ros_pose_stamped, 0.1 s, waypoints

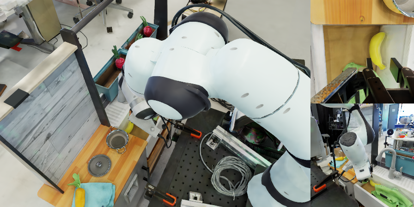R 564 -133 11, 44 7 -89, 89 5 45, 30. Camera 223 340 915, 28 -54 -79, -89 -46 0
pose: {position: {x: 0.5644, y: -0.1328, z: 0.0115}, orientation: {x: 0.664, y: 0.712, z: 0.181, w: 0.142}}
gripper: {position: 0.0304}

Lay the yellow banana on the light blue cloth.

pose: {position: {x: 0.5689, y: -0.1354, z: 0.0119}, orientation: {x: 0.669, y: 0.706, z: 0.182, w: 0.145}}
gripper: {position: 0.0301}
